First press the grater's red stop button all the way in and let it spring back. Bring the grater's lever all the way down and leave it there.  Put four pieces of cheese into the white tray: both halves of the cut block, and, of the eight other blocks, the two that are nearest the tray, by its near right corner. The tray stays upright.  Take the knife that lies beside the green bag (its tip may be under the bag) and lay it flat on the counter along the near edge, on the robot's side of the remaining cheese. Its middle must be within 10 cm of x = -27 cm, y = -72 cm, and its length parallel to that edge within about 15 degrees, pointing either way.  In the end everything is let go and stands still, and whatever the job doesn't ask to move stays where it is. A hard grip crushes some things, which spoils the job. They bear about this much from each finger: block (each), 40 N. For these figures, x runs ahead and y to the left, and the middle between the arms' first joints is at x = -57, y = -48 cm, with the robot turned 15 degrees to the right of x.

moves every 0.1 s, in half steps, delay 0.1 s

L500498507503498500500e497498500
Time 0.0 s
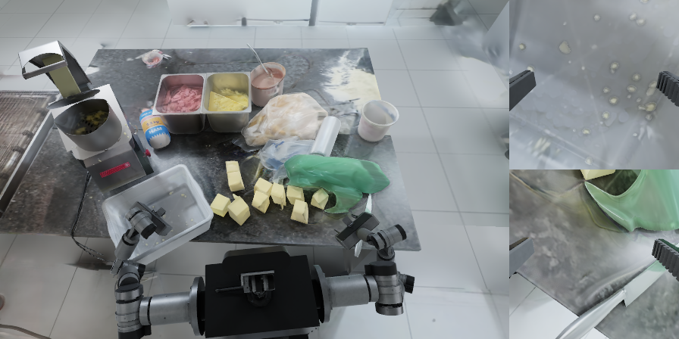C557 R591800377493583556577469556092e624796319 L391796379498595532579522442092e364778324

L502488531513490500500e489490502
L498476559524482501500e476480502
L494464581536476502500e467472500
L498452593544476501500e460464497
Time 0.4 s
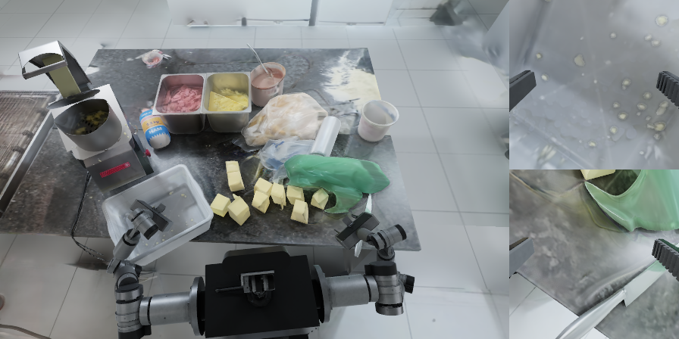C557 R591800377493583556577469556092e624796319 L390793389492589546585530456092e360774324

L507440598550480497500e455458496
L518432593552486494500e454454495
L529430582550494493500e456452492
L541436566546502492500e460454490
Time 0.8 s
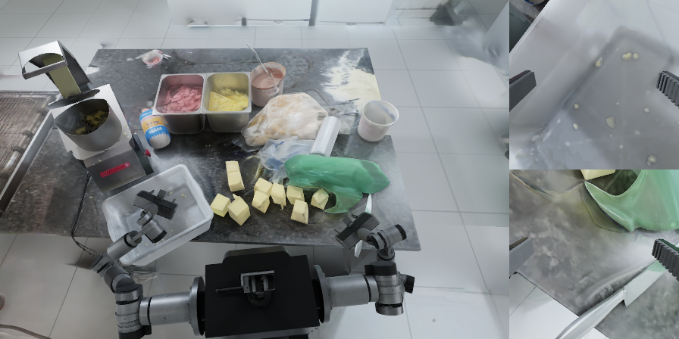C557 R591800377493583556577469556092e624796319 L393779408488567574590538479092e351766323

L551446546540510490500e464460488
L551458528532512491500e470466487
L544472515522512491500e480474493
L530484507512508494500e488484496
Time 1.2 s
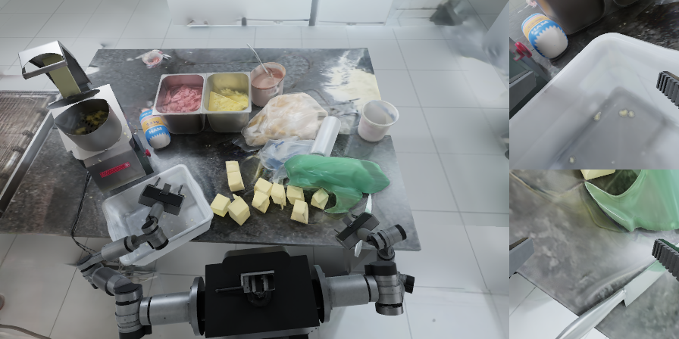C557 R591800377493583556577469556092e624796319 L402770415498548588591537482092e344759321

L514494501e497494500
L507498500
L504498501
L507498500
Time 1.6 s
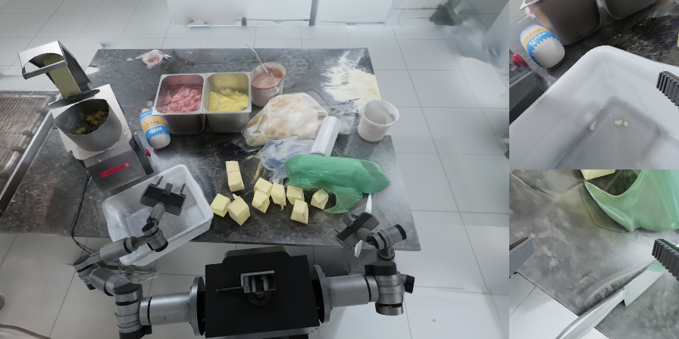C557 R591800377493583556577469556092e624796319 L403770415499546589591537482092e343757320

L507498500
L504500501
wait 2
L502500504e502500504
L496502515501496498500e507502508
L490506530502492497500e512506514
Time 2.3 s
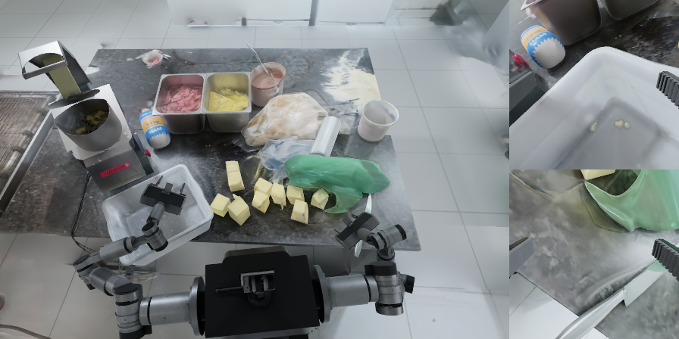C557 R591800377493583556577469556092e624796319 L403770417498546589592536483092e344757321

L485508544501488496500e519506522
L481510556502484494500e526508529
L478510566503480492500e532508534
L476512572502478491500e537506540
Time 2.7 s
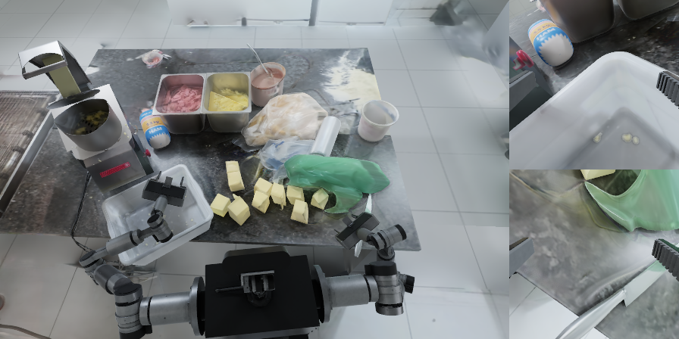C557 R591800377493583556577469556092e624796319 L398773430488545588595532497092e350759327

L474510578503476490500e542504544
L473510582504474488500e548502546
L474508581504472488500e551500548
L474506578504472488500e556496549
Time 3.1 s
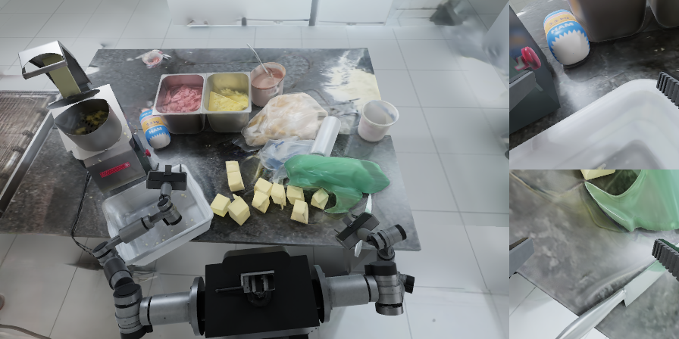C557 R591800377493583556577469556092e624796319 L392776445476545586596524515092e358759335

L475506576504472485500e557492548
L477506570504472485500e561488546
L480504563502474487500e562484544
L484502555502474487500e562480541
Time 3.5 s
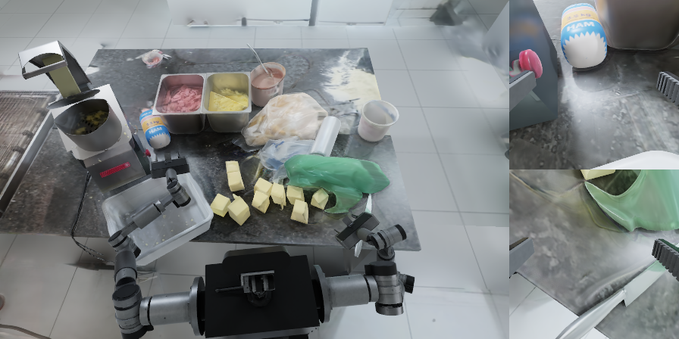C557 R591800377493583556577469556092e624796319 L386777460462546580592514535092e371757345

L487502548502474487500e561476538
L491502538503476490500e560476533
L494502531503478490500e557476528
L496502525502482491500e552476524
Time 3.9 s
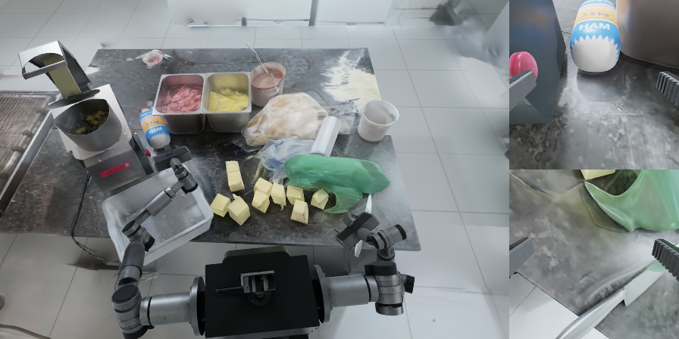C557 R591800377493583556577469556092e624796319 L383778468452548573585506552092e383752352

L497502520500484493500e546478519
L498502513500486493500e541480516
L501500508502490494500e532484511
L501500506501492496500e524488508
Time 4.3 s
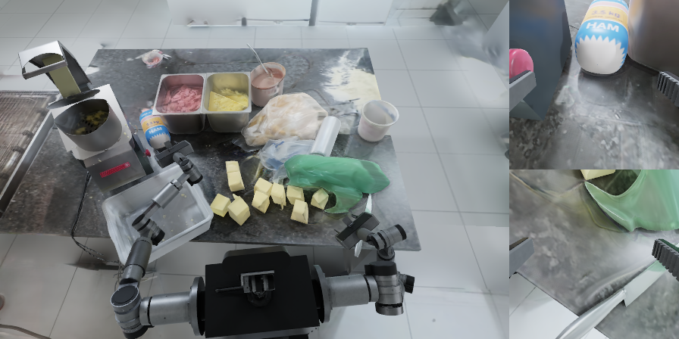C557 R591800377493583556577469556092e624796319 L382779471447550568579501561093e391748356

Le516492505
Le506496502
hold
hold
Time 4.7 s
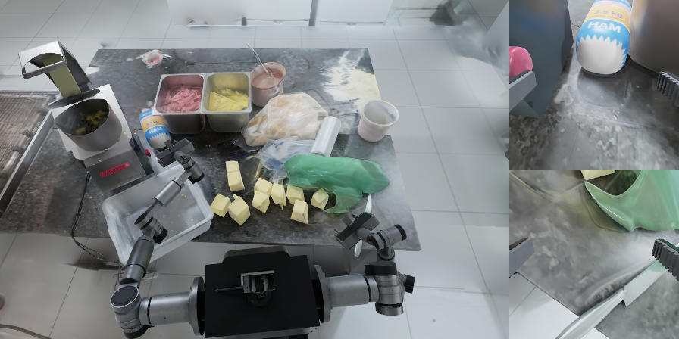C557 R591800377493583556577469556092e624796319 L383778471446551567578501562093e393747357

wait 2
L491506506
L483512510
L479514512
L479514512e517514498
L479512512e518516499
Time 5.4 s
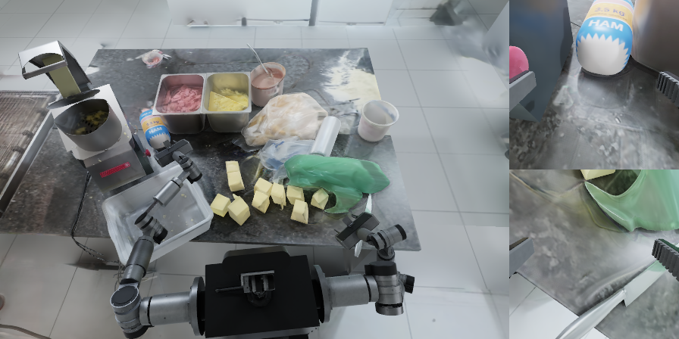C557 R591800377493583556577469556092e624796319 L378780474446550567578500563093e394747356

L484514511
L490510507
L490506507
L487508508
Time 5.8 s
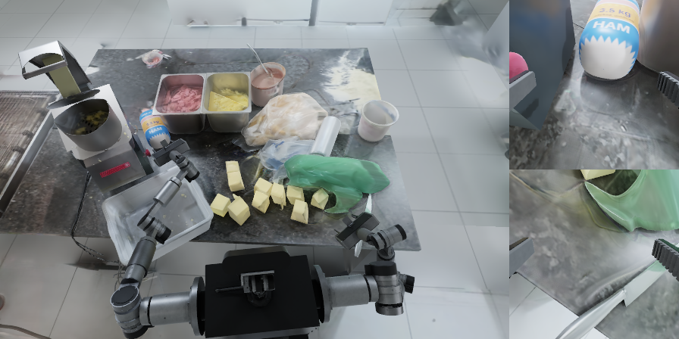C557 R591800377493583556577469556092e624796319 L375784476446551567578501562093e395749356

L488508506
L488506503
L484504501
L486504499
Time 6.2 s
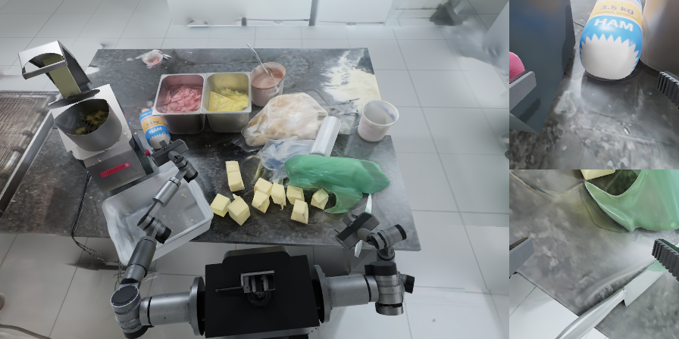C557 R591800377493583556577469556092e624796319 L374784476447551568579500562093e395749356

L487504500
L490502497
L491500496e501512496
L491500496e502512497
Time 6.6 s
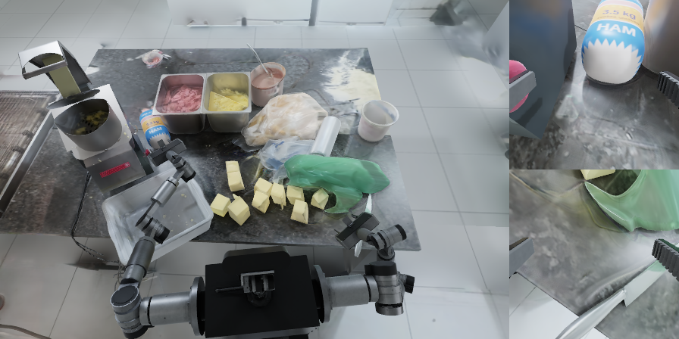C557 R591800377493583556577469556092e624796319 L371784476447550568579499562092e393749356

L492502497
L494502495
L494500495
L492502497
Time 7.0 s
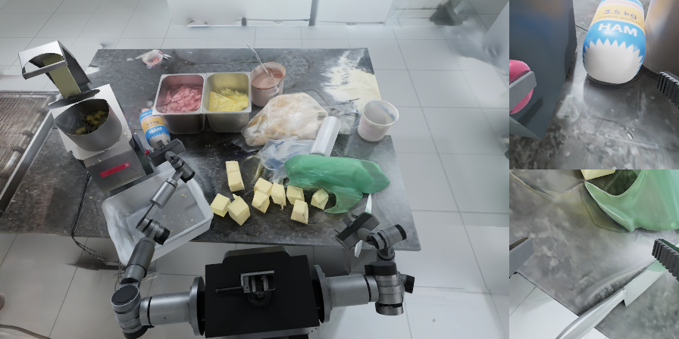C557 R591800377493583556577469556092e624796319 L371784476448550569579499561092e393751355

L492502497
L492500497
L492500497
L491500496
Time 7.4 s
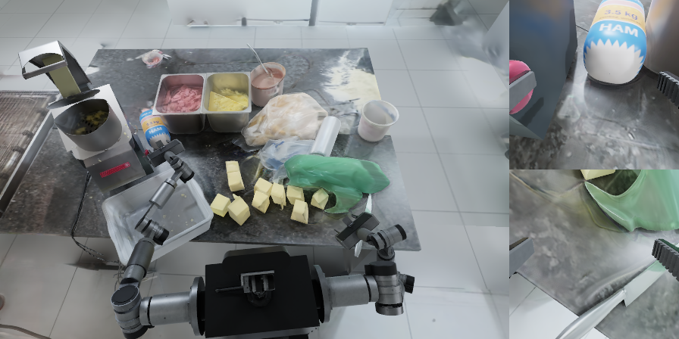C557 R591800377493583556577469556092e624796319 L370784476448550569579498561092e392751355

L491502496
L494502495
L494500495
L491500496
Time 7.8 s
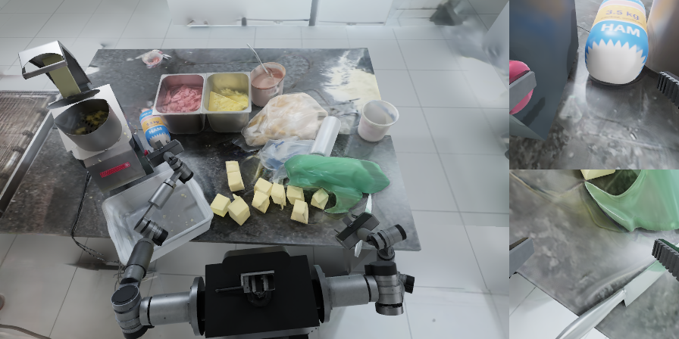C557 R591800377493583556577469556092e624796319 L370784475448550569579498561092e391752354

L491502496
L491500496
L489500494
L491502496e506508499
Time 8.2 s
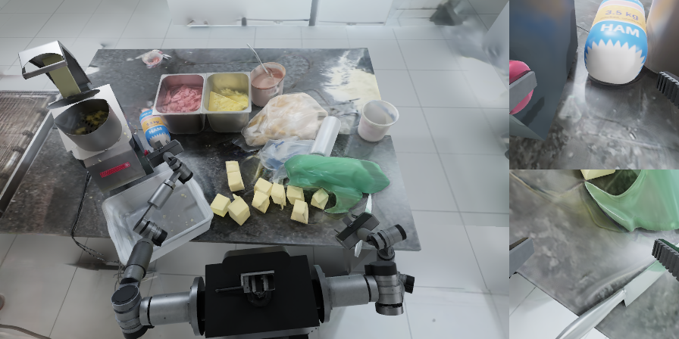C557 R591800377493583556577469556092e624796319 L370784475449550570580497560091e390753354

L491502496e508506499
L494502495
L492500497
L492500497
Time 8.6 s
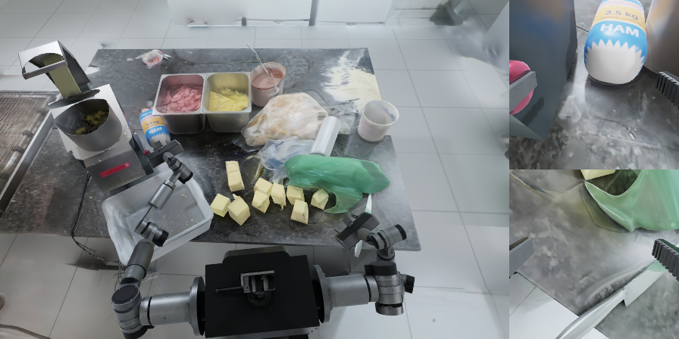C557 R591800377493583556577469556092e624796319 L370784475449550570580497560091e391754354

L492502497
L491502496
L492500497
L492500497
L503500502499498502460
L514500508499498502460
L522500511499498502471
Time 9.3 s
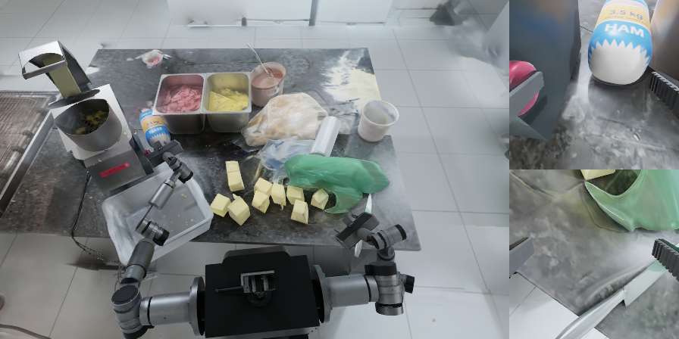C557 R591800377493583556577469556092e624796319 L369784475447551568578499562068e393752355

L525500514500500500484
L526498515500500500494
L529476492
L534454471
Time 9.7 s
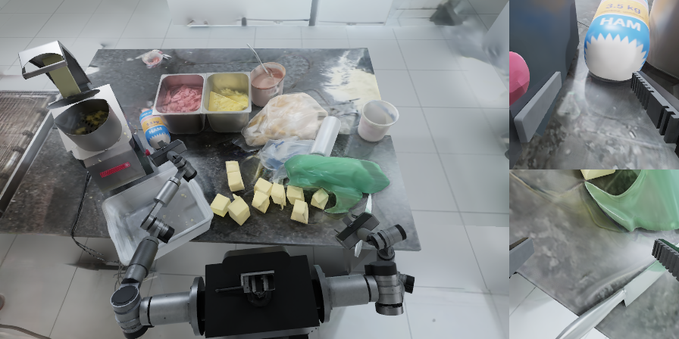C557 R591800377493583556577469556092e624796319 L376781475446550568578500562053e396751356

L530452460
L527454458
L530452460
L530450460
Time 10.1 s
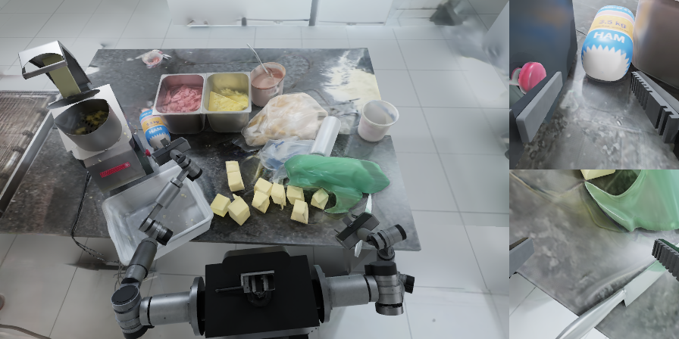C557 R591800377493583556577469556092e624796319 L381771468446550568578500563052e395753355

L530450460
L532450461e511508498
L533450460e514506501
L533450460
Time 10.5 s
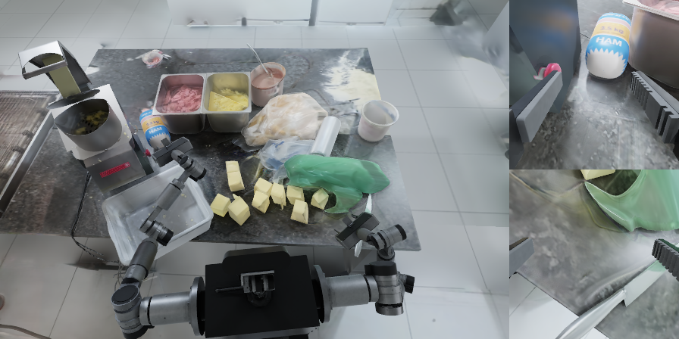C557 R591800377493583556577469556092e624796319 L387761459446551567578500563052e396753355

L515442454500502507500
L501434448499502514500
L474428445498500523500
L454422441497500530500
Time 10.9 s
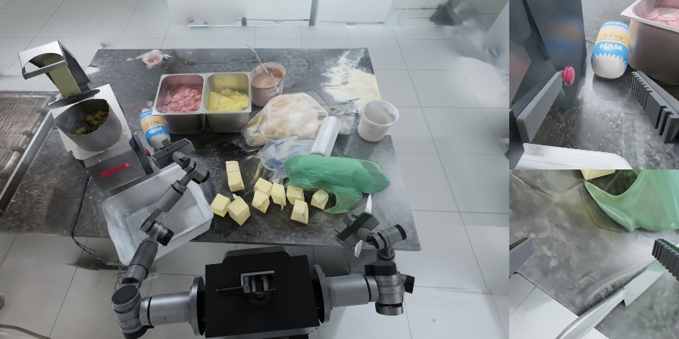C557 R591800377493583556577469556092e624796319 L389748449442546567579509561052e394752355

L446420439496500532500
L447420440496500532500
L447420440499500532500e456490492
L444420441499500532500e456492489
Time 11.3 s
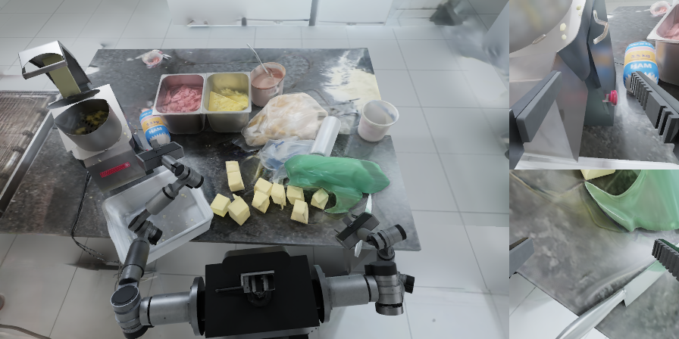C557 R591800377493583556577469556092e624796319 L377730436433532567574529560052e384748354

L446422439498500533500
L447422440498500533500
L447420440498500533500
L447420440496500532500e452486481
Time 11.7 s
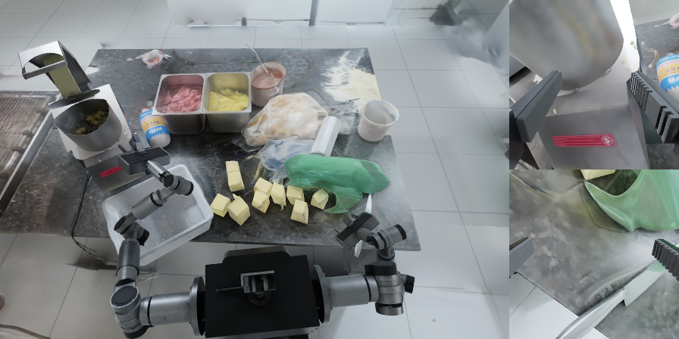C557 R591800377493583556577469556092e624796319 L366714423428517567565548559052e373744351

L446420439496500532500e454492478
L447422440499500532500
L446422439498500533500
L448420439496500532500
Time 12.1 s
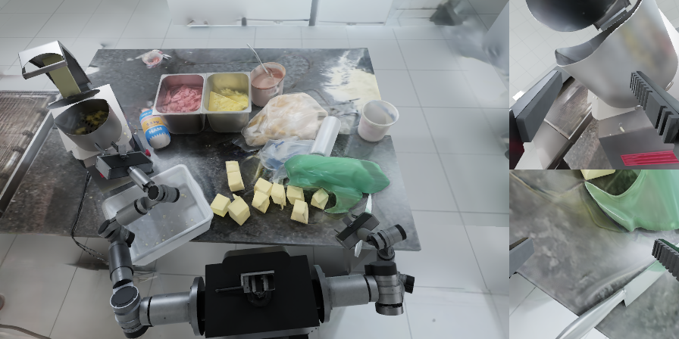C557 R591800377493583556577469556092e624796319 L355697410426500567552564557052e363741346

L469452464498500519500e473498480
L490488490e501514498
L502504501
hold
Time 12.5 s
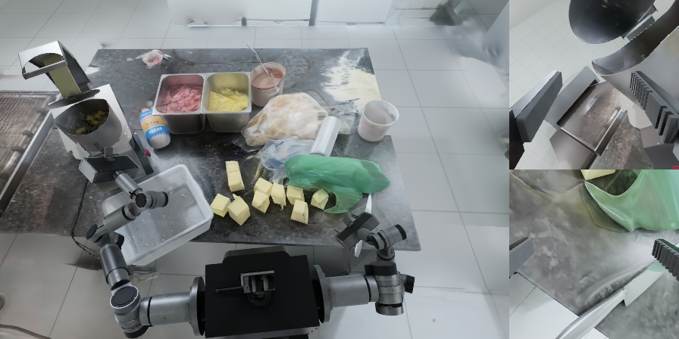C557 R591800377493583556577469556092e624796319 L351691406426494567546568557052e357739342

hold
L500496503e502500501
L500484513498504506500e502502501
L502468524498506513500e500504500
L502454534497508518500e504504501
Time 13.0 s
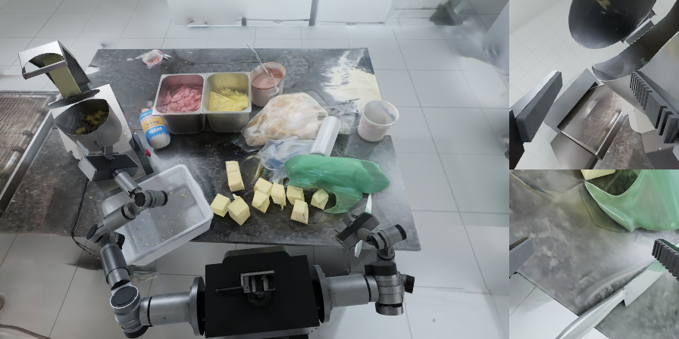C557 R591800377493583556577469556092e624796319 L351686409429490569543572554052e357740342

L503440540496510525500e504506501
L500430543496510529500e504508501
L497420540495510534500e506508502
L496414539497508538500e506510502
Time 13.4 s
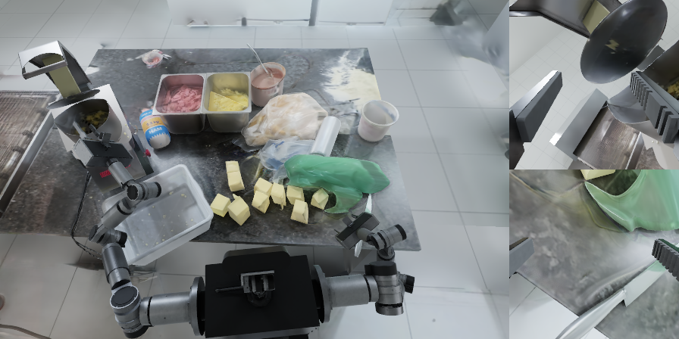C557 R591800377493583556577469556092e624796319 L351672417436479574531581549052e358741342

L492412534498506539500e508510503
L488414529500502540500e509510502
L484418521500500540500e509512502
L482424514500498540500e509512502
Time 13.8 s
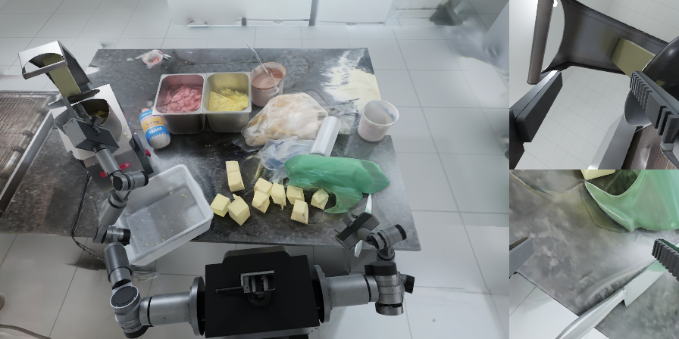C557 R591800377493583556577469556092e624796319 L349653423447462576506588547052e360743343

L482430507501496538500e507510500
L483440502502494534500e507510500
L483452500503494530500e507508500
L484462498504494525500e504508501
